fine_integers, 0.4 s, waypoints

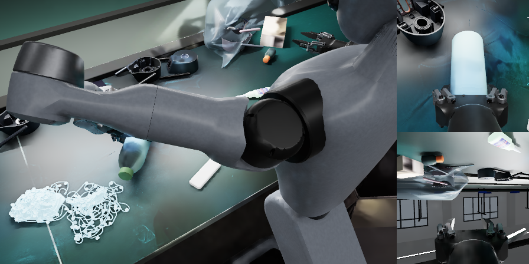R 459 -387 232, 94 33 -7, -33 94 0, 66. L 478 264 36, 15 -46 -88, -62 -73 27, 81. Camera -267 507 849, 59 -38 -71, -54 -84 0
45927,-38659,23156,-2726,16195,2577,6640,47767,26434,3557,25685,-8599,4217,8068

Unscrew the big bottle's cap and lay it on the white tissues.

45040,-30179,23460,-3240,15381,3497,6614,48657,22046,12136,25739,-10585,6341,4002
